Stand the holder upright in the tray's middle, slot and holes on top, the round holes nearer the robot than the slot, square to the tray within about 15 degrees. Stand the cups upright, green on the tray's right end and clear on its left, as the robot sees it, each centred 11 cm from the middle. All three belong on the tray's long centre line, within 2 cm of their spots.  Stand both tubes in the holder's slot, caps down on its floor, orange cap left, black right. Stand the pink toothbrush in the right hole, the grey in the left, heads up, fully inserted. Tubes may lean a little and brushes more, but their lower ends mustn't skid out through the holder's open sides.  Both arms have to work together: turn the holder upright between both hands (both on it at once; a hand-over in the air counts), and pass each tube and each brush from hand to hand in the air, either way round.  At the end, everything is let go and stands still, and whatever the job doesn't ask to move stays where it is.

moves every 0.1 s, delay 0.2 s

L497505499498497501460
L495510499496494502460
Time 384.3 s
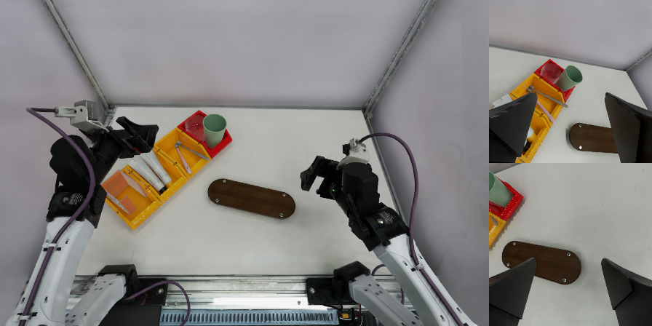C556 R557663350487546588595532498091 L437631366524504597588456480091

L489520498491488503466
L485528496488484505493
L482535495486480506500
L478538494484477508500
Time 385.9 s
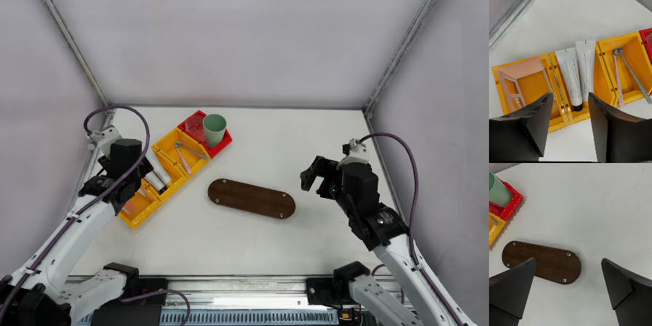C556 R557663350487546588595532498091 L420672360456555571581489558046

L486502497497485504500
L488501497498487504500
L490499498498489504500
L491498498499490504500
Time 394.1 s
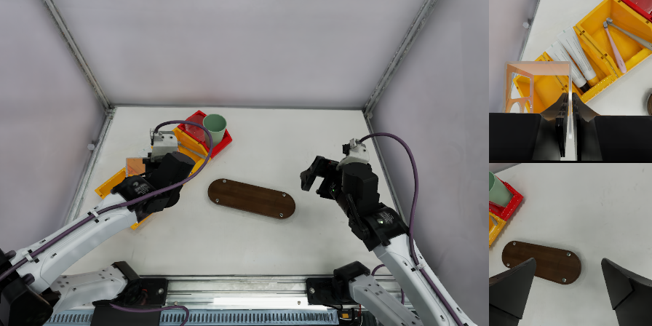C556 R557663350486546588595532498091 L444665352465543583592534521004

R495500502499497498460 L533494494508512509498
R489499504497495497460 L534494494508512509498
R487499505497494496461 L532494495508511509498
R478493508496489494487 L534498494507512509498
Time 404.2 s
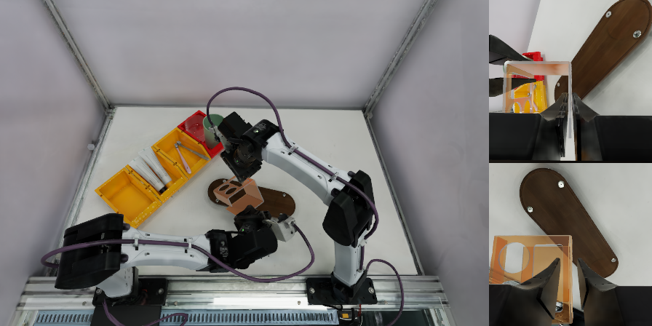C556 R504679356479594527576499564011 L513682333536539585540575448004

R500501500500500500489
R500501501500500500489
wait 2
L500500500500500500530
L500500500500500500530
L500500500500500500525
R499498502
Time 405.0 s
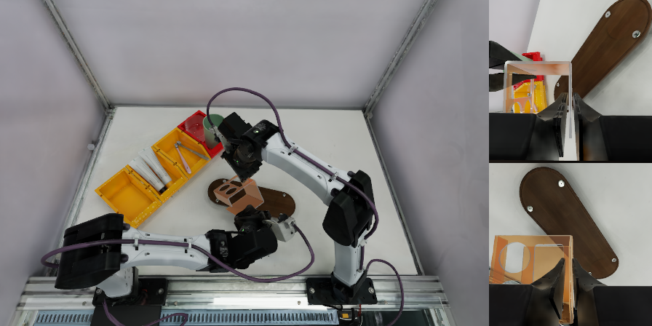C556 R504680356480594526576499564011 L513682333536539584540575448031

R498498502
R498498502
R499498502
R499498502 L495496491
R499498502 L491491481
R498498502 L482486471499498498500
R499498502 L473482465498496497500
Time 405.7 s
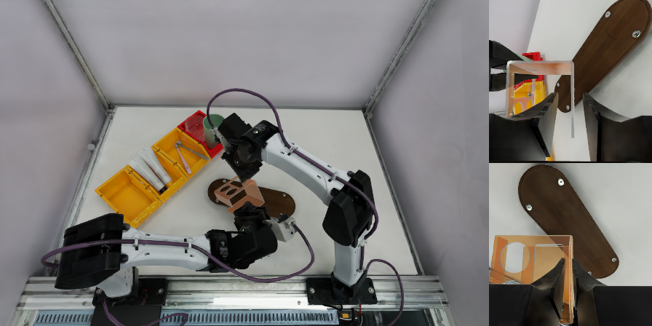C556 R504680356480594526576499565011 L513682332537539584539576448033

R499498502 L468485469498493496500
R499498502 L461494489496487494500
R498497501 L457504508494481492500
R498497501 L453510522492477490500
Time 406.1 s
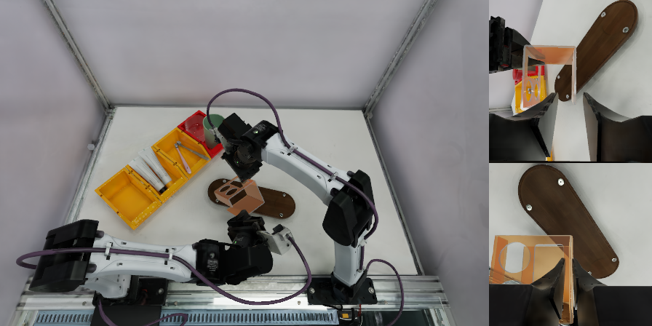C556 R504680356480594526576498565011 L508674321539538584545572447033

R498498501 L452510527491476488500
R499497503502498503490 L453508527491476486500
R500497504503496505490 L456507524491477485500
R502497506506491510490 L459509523490478484500
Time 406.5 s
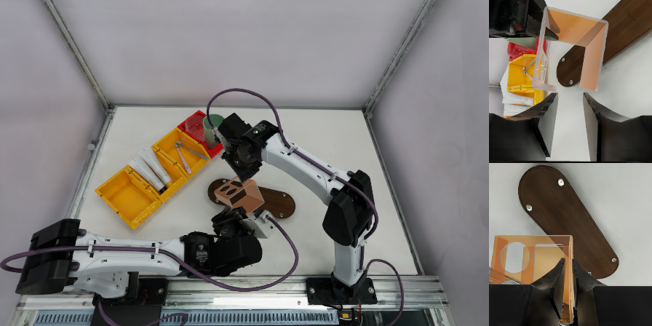C556 R504680356479594526576498565011 L495676329524540588564562455033

R504497505508487513490 L461512521490479484500
R507492506510485517490 L462513520489480484500
R503483510513483520490 L463513519489481484500
R498480512515481523490 L464513519488481484500
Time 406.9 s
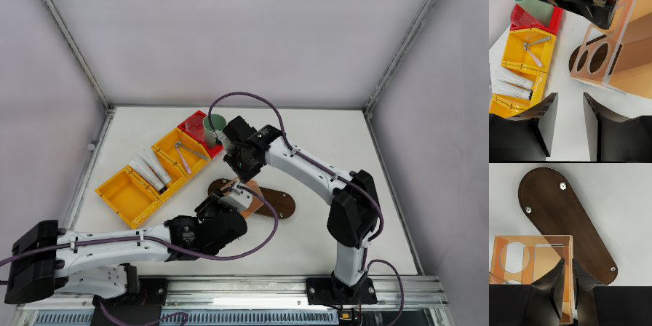C556 R506684358469591527569503572011 L481676340508543590584545471033

R496483511515480523490 L464513518488481484500
R495489510515479522490 L465514518488482484500
R495491509515479522490 L467514517488482483500
R494492509515479523490 L468513517488482482500
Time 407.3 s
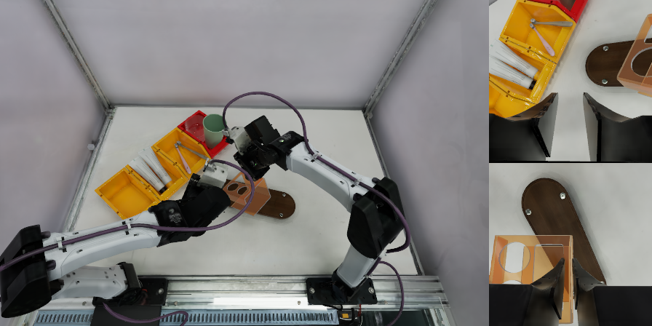C556 R508683361451582529559506581011 L470677347497549587594532486033

R494491508516478523490 L470512517488482482500
R493490508516478524490 L471510518488483482500
R492488507517478524490 L474507519489483481500
R492488504516479523490 L476504521490483480500
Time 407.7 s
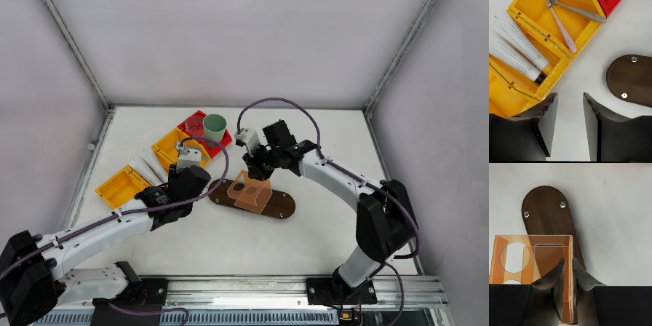C556 R510687365432568526542507590011 L455681355485559580599515508033

R492489502515481521490 L478505522490483480500
R491497499512484516490 L478507522489483480500
R491505497509488512490 L478507522489483480500
R492511495505491508490 L479508522490483480500
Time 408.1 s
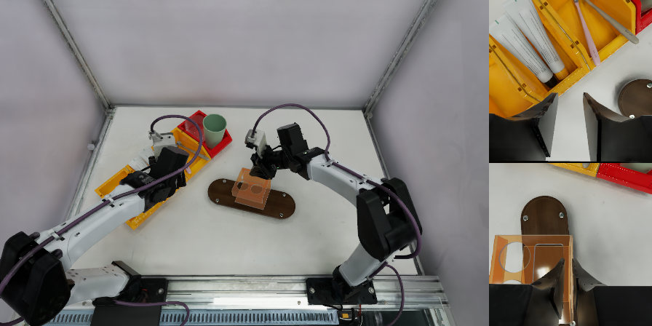C556 R510687368420555524531503595011 L445682362480566572597501526033

R494514494502494505490 L482509520491484481500
R496512493501495504490 L490508515492488484500
R497506493500496504490 L497509513493491486508
R497504493500497503490 L501509511494493488508
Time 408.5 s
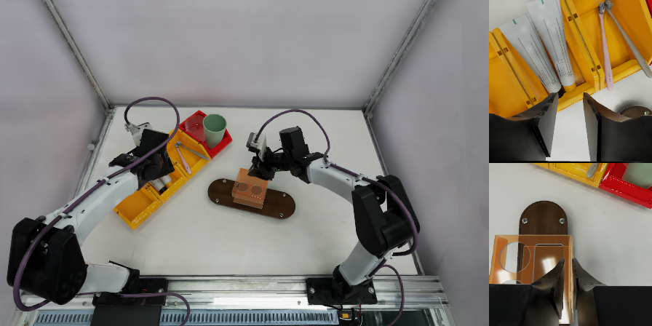C556 R508689368417551522526500597011 L435684369477574563589490545033

R498504492499497503490 L501509511495493489506
R498505492499497502490 L500508510496493491500
R499505491498497502490 L500506509497494492500
R499506491498497502490 L503503506497496493500
